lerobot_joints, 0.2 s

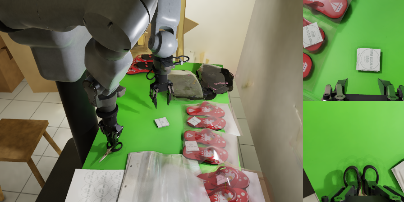R joints 37 62 -128 130 106 -21 35, 188 -171 35, -1 0 -100, 92 -40 0, 15. L joints -41 -80 112 -103 -122 34 -22, 352 38 77, 5 -3 -100, -87 -49 -3, 56. Camera 417 -737 748, -11 76 -64, 99 14 0
{"right_j1.pos": 36.9, "right_j2.pos": 62.4, "right_j3.pos": -128.4, "right_j4.pos": 130.1, "right_j5.pos": 105.8, "right_j6.pos": -21.0, "right_j7.pos": 34.8, "right_grip.pos": 17, "left_j1.pos": -41.5, "left_j2.pos": -80.3, "left_j3.pos": 112.5, "left_j4.pos": -103.4, "left_j5.pos": -122.5, "left_j6.pos": 33.9, "left_j7.pos": -21.8, "left_grip.pos": 63}

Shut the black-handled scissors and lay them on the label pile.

{"right_j1.pos": 40.0, "right_j2.pos": 62.8, "right_j3.pos": -122.3, "right_j4.pos": 129.9, "right_j5.pos": 116.4, "right_j6.pos": -22.3, "right_j7.pos": 36.0, "right_grip.pos": 0, "left_j1.pos": -48.1, "left_j2.pos": -70.1, "left_j3.pos": 116.3, "left_j4.pos": -115.2, "left_j5.pos": -119.2, "left_j6.pos": 29.4, "left_j7.pos": -24.2, "left_grip.pos": 64}
